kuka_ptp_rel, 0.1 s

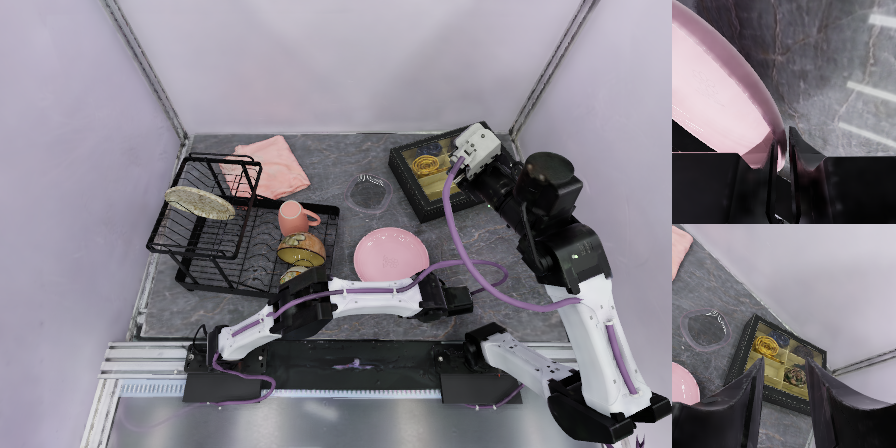R joints 21 55 84 -38 -3 -34, 274 -200 448, 89 42 -16, 44 -72 54, 34. L joints -81 136 114 -63 -29 10, 153 -119 57, 48 0 -88, -88 -1 -48, 7. Camera -161 11 969, 50 2 -87, 1 -100 -2

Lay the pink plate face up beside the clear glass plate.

R: GRIP(34.3)
L: PTP_REL {A1 -0.31, A2 0.76, A3 -1.56, A4 2.22, A5 -0.90, A6 1.13}
L: GRIP(0.0)
